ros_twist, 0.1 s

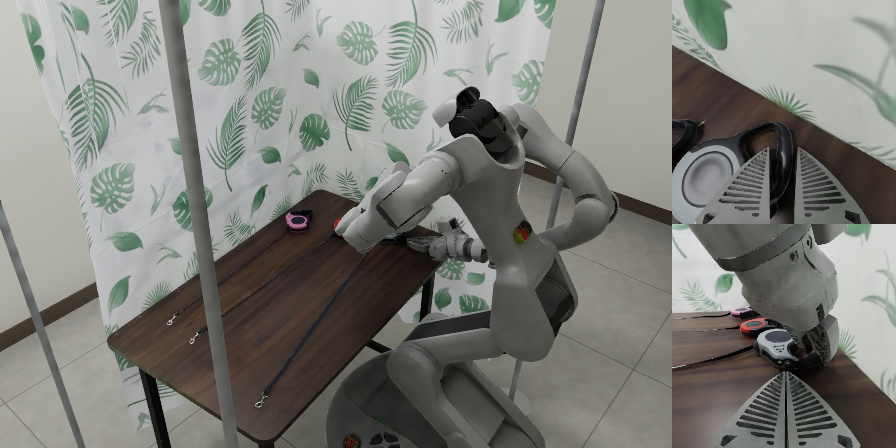R 263 -258 32, 92 -13 -37, -14 -99 0, 0. L 330 -324 27, 30 -44 -85, -83 -56 0, 32. Camera -562 1275 1283, 49 -66 -56, -81 -59 0

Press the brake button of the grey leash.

right_twist: {linear: {x: 0.010, y: -0.002, z: -0.004}, angular: {x: 0.00, y: 0.00, z: 0.00}}
right_gripper: {position: 0.000}
left_twist: {linear: {x: 0.003, y: -0.015, z: 0.004}, angular: {x: 0.00, y: -0.01, z: 0.03}}
left_gripper: {position: 0.035}
